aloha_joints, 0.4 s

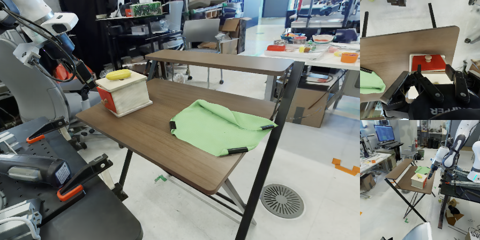R joints 53 21 -19 -144 36 183 -2, 475 224 135, 31 7 -95, -4 100 7, 60. Camera 295 -458 342, 54 66 -52, 73 -68 -10
[0.919, 0.372, -0.326, -2.518, 0.629, 3.191, -0.032, 0.68]

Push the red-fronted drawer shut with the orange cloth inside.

[0.942, 0.356, -0.347, -2.531, 0.607, 3.178, -0.010, 0.67]
